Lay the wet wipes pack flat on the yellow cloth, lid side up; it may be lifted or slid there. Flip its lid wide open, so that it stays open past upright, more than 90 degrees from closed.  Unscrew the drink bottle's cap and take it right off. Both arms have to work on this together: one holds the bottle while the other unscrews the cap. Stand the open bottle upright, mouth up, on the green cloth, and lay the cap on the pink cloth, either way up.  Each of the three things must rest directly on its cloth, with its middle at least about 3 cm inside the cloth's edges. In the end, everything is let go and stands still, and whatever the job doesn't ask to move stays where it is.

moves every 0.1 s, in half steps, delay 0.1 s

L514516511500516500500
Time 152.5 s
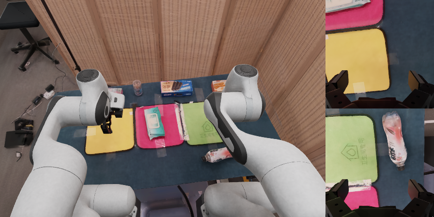C558 R557700357501600499502499400085e560617239 L432701356499600500500500400085e435617237

L528530522500532500500
L544546532500544500500
L553558536498552499500
L554564538497554500500
L552566538497556500500
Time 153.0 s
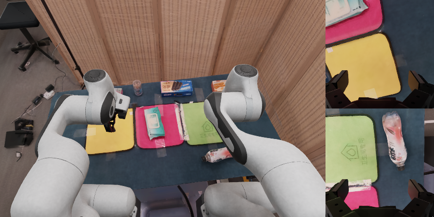C558 R557700357501600499502499400085e560617239 L437705360499600501481501402085e434615242

L550564540497556500500
L549564538498556499500
L547562540498556499500
L547560540498556499500
L548558543497556500500
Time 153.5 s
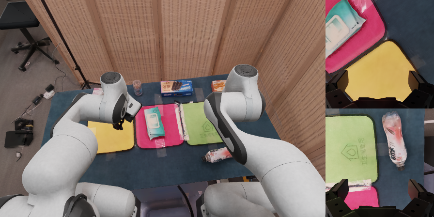C558 R557700357501600499502499400085e560617239 L447716366499600501449501414085e432611254

L548556546497556500500
L548556546497556500500
L547558547497556500500
L547560547497556500495
L547560547497556500495
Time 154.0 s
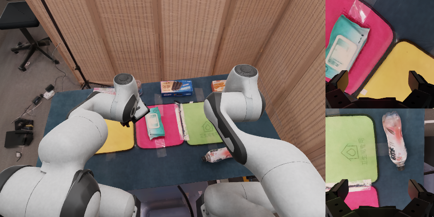C558 R557700357501600499502499400085e560617239 L456725372500600501423500436084e433609267

L548560548498556499500
L548560548498556499500
L550564550498554499500
L550568550498552499500
L549576551498540499500
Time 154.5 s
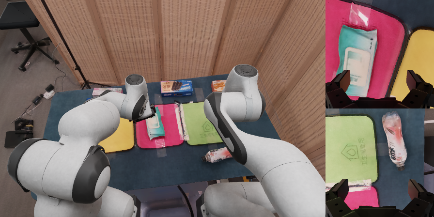C558 R557700357501600499502499400085e560617239 L464734379500600500406500465080e437609282

L544582550498530499500
L540580547498520499500
L533574542498512499500
L530566536498508499500
L526554531
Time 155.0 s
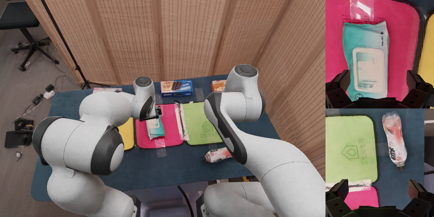C558 R557700357501600499502499400085e560617239 L471747386499600500402499480080e442612297

L525546527
L521538522
L519532518
L516528515
L516526515
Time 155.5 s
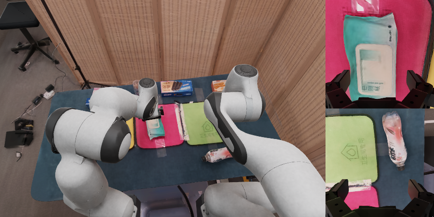C558 R557700357501600499502499400085e560617239 L473753389499600500402499481080e445615305

L516524512
L516524512
L515520510
L512516507
L511512506
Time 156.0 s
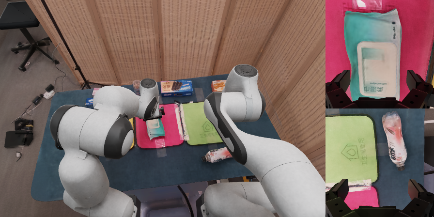C558 R557700357501600499502499400085e560617239 L474756391499600500402499481080e446617307

L509510505
L509508505
L510508503
L509508502
L506508502
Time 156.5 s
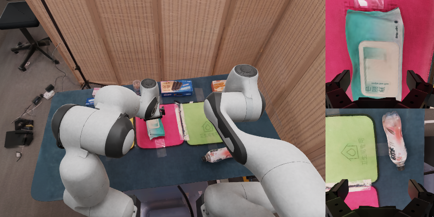C558 R557700357501600499502499400085e560617239 L475757391500600500402500481080e447617308

L502504501
hold
hold
hold
hold
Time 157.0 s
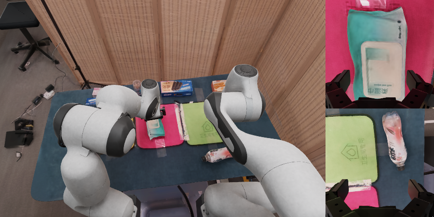C558 R557700357501600499502499400085e560617239 L476758391500600500402500482080e447618309

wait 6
L496510499500498500500
L492518501
L489524501500496500500
L490524500
L494526498
L497526498
L500526497
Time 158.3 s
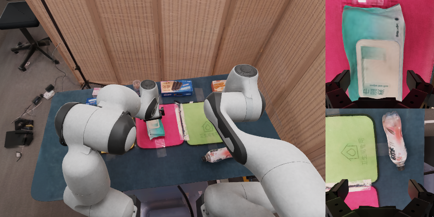C558 R557700357501600499502499400085e560617239 L474760392500600500402500481080e447618311

L500528497
L500528497
L500522497
L498516499
L500510500
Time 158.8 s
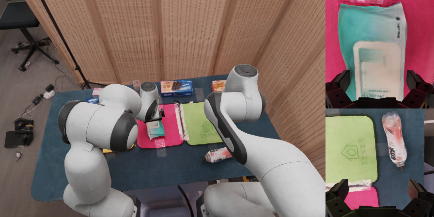C558 R557700357501600499502499400085e560617239 L474763392500600500402500481080e448620313

L500508500
L500506500
L500506500
L500506500
L500506500
L500504500
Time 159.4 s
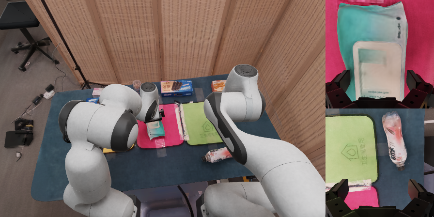C558 R557700357501600499502499400085e560617239 L474764392500600500402500480080e448620313

hold
hold
L500502500500498500460
L500502500500498500460
L497502498499498502460
L498504496499498502460
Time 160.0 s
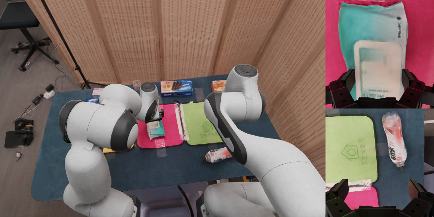C558 R557700357501600499502499400085e560617239 L474764392500600501402501480065e448620313

L498508493497498500460
L498506493497498500460
L498506493497498500460
L498506493
L498506493
L498506493
L498506493
L498506493
L498506493
L498506493
L498506493
L498506493
L498506493
L498506493
L498506493
R502530494496494489500 L488498493
R503558487493486479500 L479490491
R504562485493486479500 L479488491
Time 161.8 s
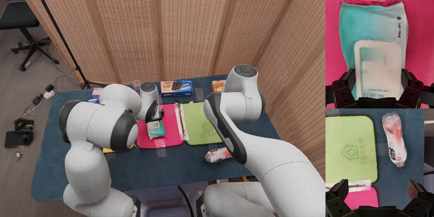C558 R557701357502600498503498400085e560617239 L474763392501600501402501480064e448620313

R505582484493484474500 L450486489
R507592485491482470500 L423484485
R507578488493484474500 L424484483
R506580487493484474500 L409484479
R506580487494484472500 L403484477
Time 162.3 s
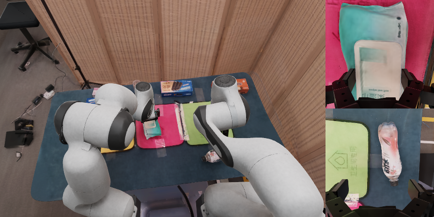C558 R557714353518598494513492401085e558615243 L467763392501600500403501478064e446619313

R506576489495486473500 L409484477
R506582487494486472500 L405484476
R500500500500500500500 L500500500500500500490
R500500500500500500500 L500500500
R501486506 L514498501
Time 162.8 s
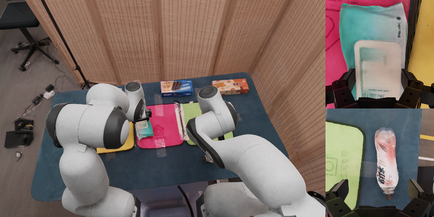C558 R558723351530595492519486403085e556613248 L457763392500600499403500476064e442618312

R501494498 L514498501
R499498494 L514498501
R499500494 L514498501
R499500494 L514498501
R499500494 L507496501
R499500494 L500494500
R499500494 L493494499
R499500494 L485494496
R501500496 L478494495
L471494495
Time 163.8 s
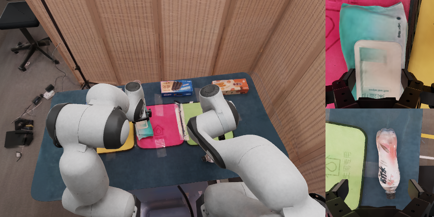C558 R558722352530595493519487403085e556613248 L457763392500600499403500476064e442618312

L464494494
L458494492
L461494492
L460494489
L461494487
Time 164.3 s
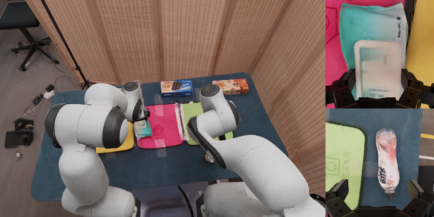C558 R558722352529595493519487403085e556613247 L454763392500600499403500475064e441618312

L464494487
L461494487
L460494486
L461494485
L466494486
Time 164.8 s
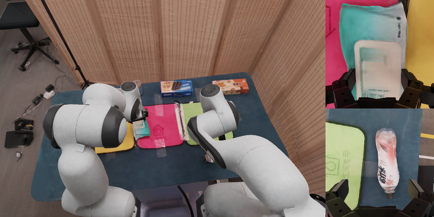C558 R558722352529595493519487403085e556613247 L451763392500600499403500476064e440618312

L470494486
L474494487
L477494487
L477494487
L477494487
L477494487
L477494487
R501530496497494490500 L468492485
R503558490495488481500 L457492484
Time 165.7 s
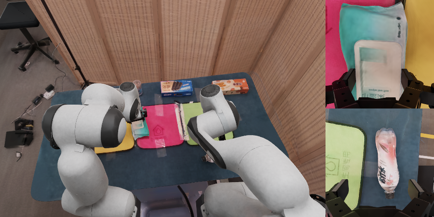C558 R558722351529595493519487403085e556613248 L450763392500600499403500475064e440618312

R503570490495486478500 L452490483
R510584490496486476500 L448490482
R517592488497490478500 L448488482
R520584490498492480500 L454488481
R530584485500496484500 L449486480
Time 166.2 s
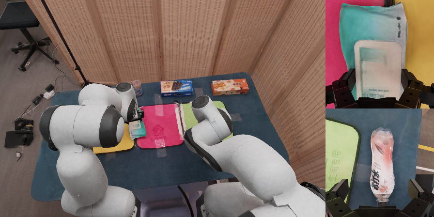C558 R559734347539592492525480405085e555612253 L446763391500600499403500476064e439618311

R536584480502500491500 L445486479
R540580478502500494500 L442486480502502501490
R531558486 L428486479
R518536496 L415486476
R507518508505502497500 L404484473
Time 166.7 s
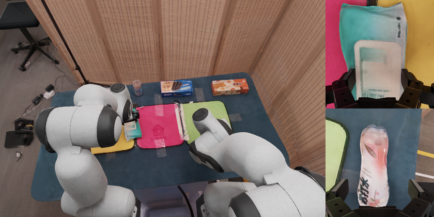C558 R564746341543590490526477406085e553610260 L438763389500600499403500475064e436617311

R502508514505502497500 L398484471
R501506511 L398484471
R501506508 L405484471
R501504506 L429484477
R499500504 L441484481503504500490
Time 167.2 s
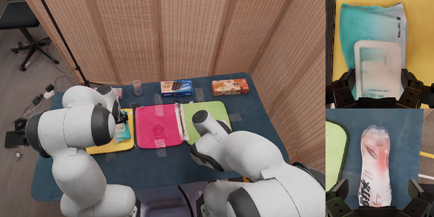C558 R565748342544589492525479406085e552610262 L422763386500600498403499475064e432617309

R499498504 L451484484503504500490
R499496504 L454484484503506500490
L456484485503504500490
Re511500499 L464484487
Re513500500 L471482488500504513490
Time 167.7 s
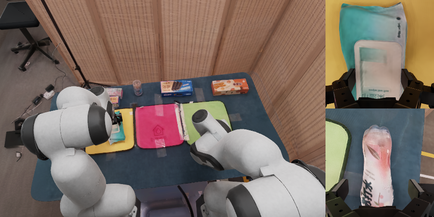C558 R565748343544589492525479405085e552610264 L415763384500600498403499475064e430616309

L477480490497504526490
R498500496 L485478490495504539490
R497500495 L493476492491502547490
R498498496 L496476492489500550490
L496476492485500552490
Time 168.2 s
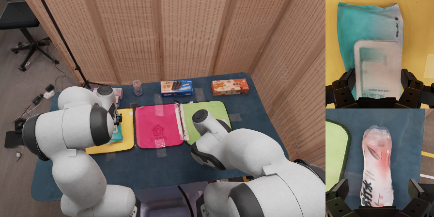C558 R565748343544589492525479405085e553609264 L412762384482598496404481477064e432616308

L497476495484500553490
L496474499485500554490
L492480504491500541490
L491484505495500526490
L488486506498500516490
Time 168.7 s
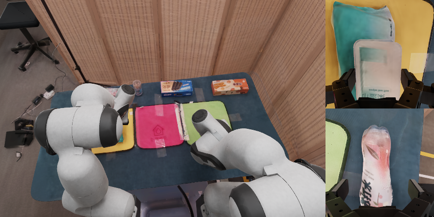C558 R565748342544589492525479406085e554609264 L414760383456589489413455480064e437617310

L485488506498500509490
L485488506498500509490
L485488506499500507490
L486488504499500507490
L488490506
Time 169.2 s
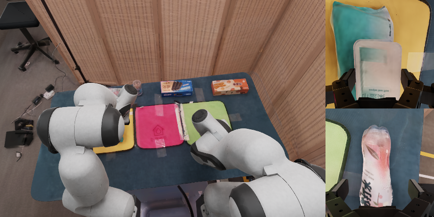C558 R565748342544589492525479406085e554609264 L413759383453587488415451481064e439617311

L492490504
L498490503
L502490504
L505492504
L506492502
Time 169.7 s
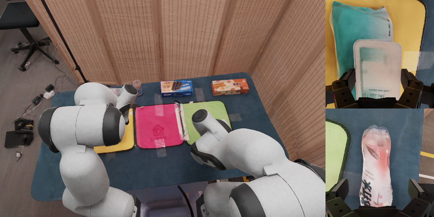C558 R565748342544589492525479406085e554609264 L412759383451586487416449480063e439618311

L504494501
L504494498
L502494497
L501494496
L501494496
L501496496
L501498496
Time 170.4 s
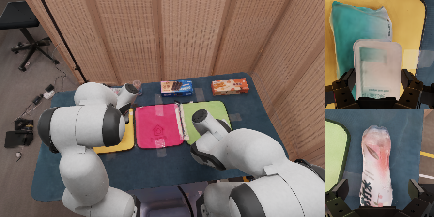C558 R565748342544589492525479405085e554609264 L412758384451586488416450480063e439618311

L501500496
L502502494
L502502494
L501502496
hold
